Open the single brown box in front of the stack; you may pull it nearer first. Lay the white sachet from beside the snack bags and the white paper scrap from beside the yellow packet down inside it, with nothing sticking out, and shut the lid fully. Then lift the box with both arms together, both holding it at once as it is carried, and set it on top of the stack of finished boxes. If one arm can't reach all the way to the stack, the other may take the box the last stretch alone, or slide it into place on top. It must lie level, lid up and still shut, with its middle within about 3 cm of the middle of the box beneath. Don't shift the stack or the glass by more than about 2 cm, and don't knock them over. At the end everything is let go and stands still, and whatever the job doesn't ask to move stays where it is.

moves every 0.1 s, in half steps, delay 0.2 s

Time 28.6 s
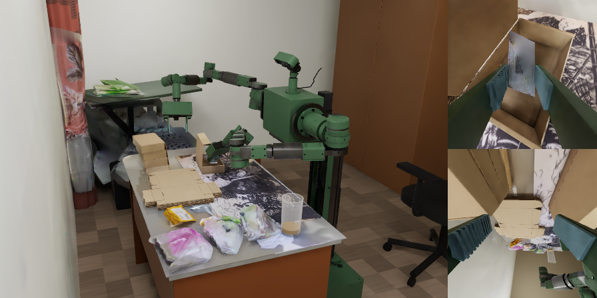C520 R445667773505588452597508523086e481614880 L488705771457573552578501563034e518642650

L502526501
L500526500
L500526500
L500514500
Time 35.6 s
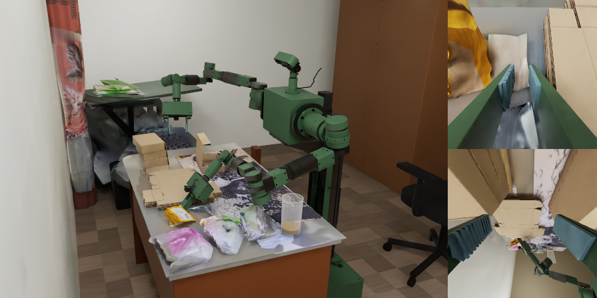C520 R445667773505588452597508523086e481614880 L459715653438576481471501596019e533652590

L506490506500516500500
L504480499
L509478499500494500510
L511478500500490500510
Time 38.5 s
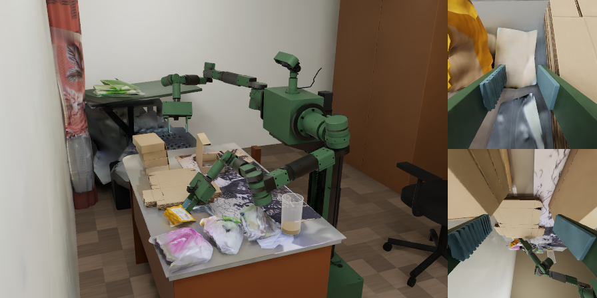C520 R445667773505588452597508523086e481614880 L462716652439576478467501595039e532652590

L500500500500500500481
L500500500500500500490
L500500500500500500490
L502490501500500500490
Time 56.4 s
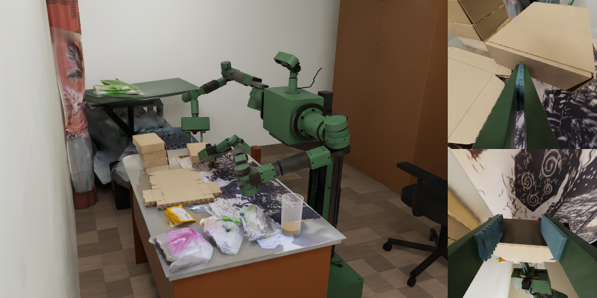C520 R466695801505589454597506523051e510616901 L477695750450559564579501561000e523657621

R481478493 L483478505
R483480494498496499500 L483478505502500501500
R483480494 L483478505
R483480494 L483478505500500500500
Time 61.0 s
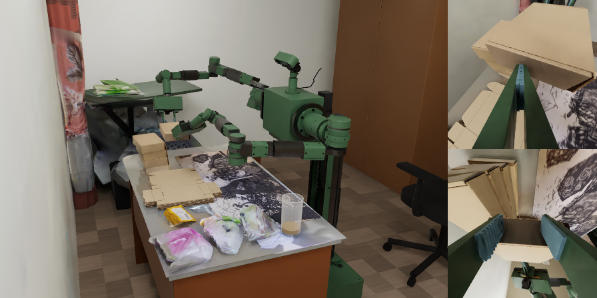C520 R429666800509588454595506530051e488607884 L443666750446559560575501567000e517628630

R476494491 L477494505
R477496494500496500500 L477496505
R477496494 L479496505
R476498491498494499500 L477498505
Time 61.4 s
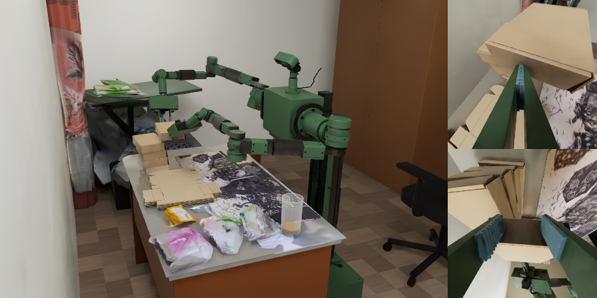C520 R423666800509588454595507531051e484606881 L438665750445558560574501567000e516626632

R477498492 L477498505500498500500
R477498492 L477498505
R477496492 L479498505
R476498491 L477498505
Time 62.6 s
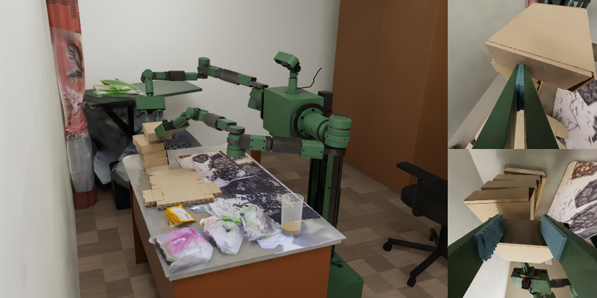C520 R406666799510588454594507534051e473606867 L422665749443558558572502570000e516625642

R476500491 L477500505500498500500
R476500491 L479502505
R477500492500496500500 L479502505
R477504492 L479504505
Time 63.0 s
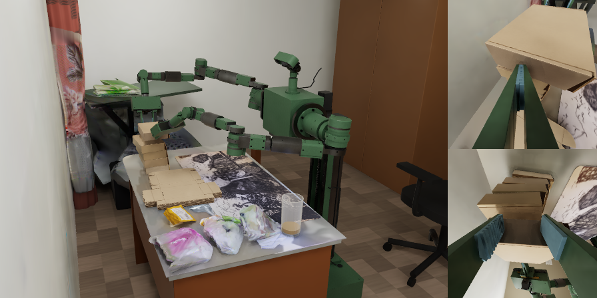C520 R400666799511588454593507535051e469607861 L417665749442558557571502571000e517627647

R477506492 L477506505
R488514493 L485514505
R498520495 L496522505e501504504
R502518494 L501518504e501498498
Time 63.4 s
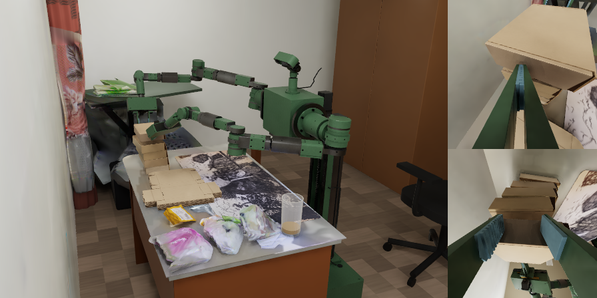C520 R396669798511589455593506536051e466608858 L413668749442559557571502571000e517628651

R502512494 L501512504
R501506498 L502506501
R500502500 L503502499
R498500506 L505500493
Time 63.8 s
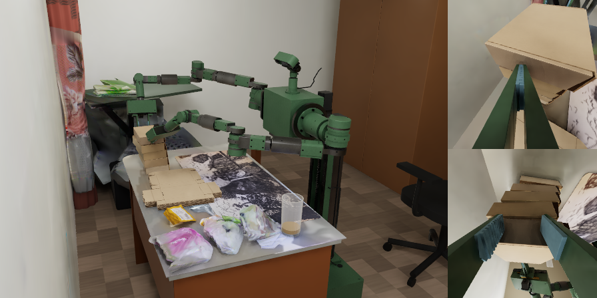C520 R396672798512588455593507537051e466609857 L414671749442558557571502570000e517629651

R496498511 L507500486
R497492514 L510494484
R496486516 L511488483
R498482516 L510482484499498502514
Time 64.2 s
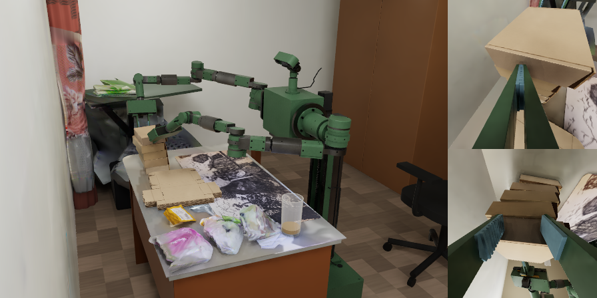C520 R396671799513588454592506538051e466609857 L417670749443558559572500569000e517628647

R501480515 L509480486500498500505
R504480512500500500507 L510478491500500500511
R505478508500500500507 L511478493500500500513
R506478506499500502510 L512478496499500502523
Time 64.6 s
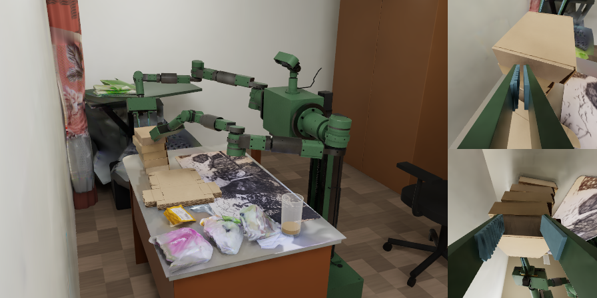C520 R396667802513588454592507539055e466608857 L418666747442557558571500570013e516625642

R509478505499500502508 L510478497499500502517
R509478505500500500510 L510476497500500500522
R509476505500500500507 L511476500500500500517
R509478505500500500509 L511476500500500500522
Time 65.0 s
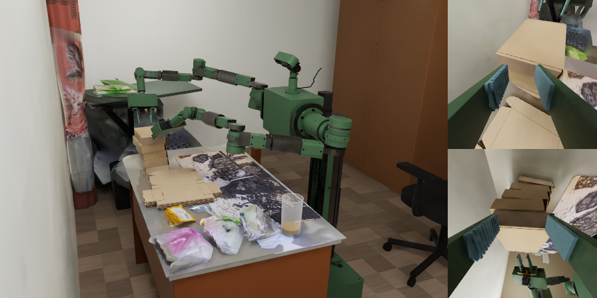C520 R398662803513587453592508539071e468606859 L421661746442557558571501570050e516621640

R509478505500500500507 L509478499500500500516
R509478505500500500510 L509478499500500500522e503472492
R509476505500500500507 L511478500500500500517e503470492
R505486504 L507484498500500500505
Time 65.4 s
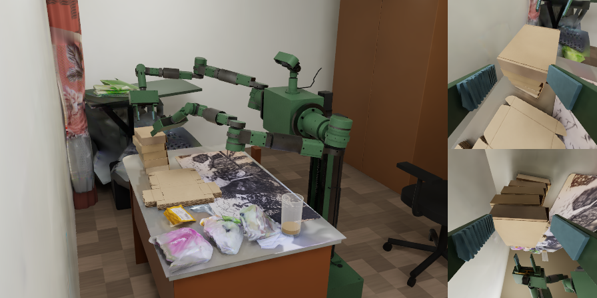C520 R399657804513587453592508539083e469604861 L423657746442557558571501570081e517618638

R502496501 L501494498
hold
hold
hold
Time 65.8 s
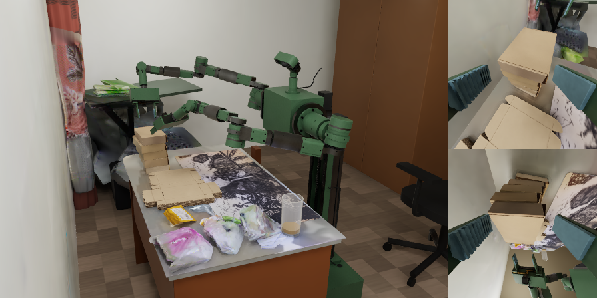C520 R400656804513587453592508539085e470603861 L424655746442557558571500570086e517615638

hold
hold
hold
hold
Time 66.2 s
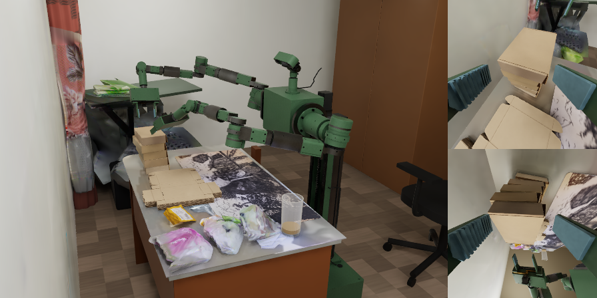C520 R400656804513587453592508539085e470603861 L424655746442557558571500570086e517615638

hold
hold
hold
hold
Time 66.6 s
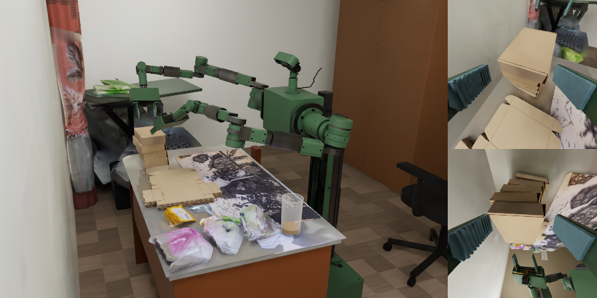C520 R400656804513587453592508539085e470603861 L424655746442557558571500570086e517615638

hold
hold
hold
hold
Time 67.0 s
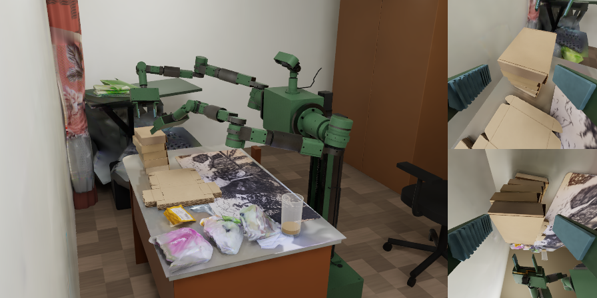C520 R400656804513587453592508539085e470603861 L424655746442557558571500570086e517615638

done
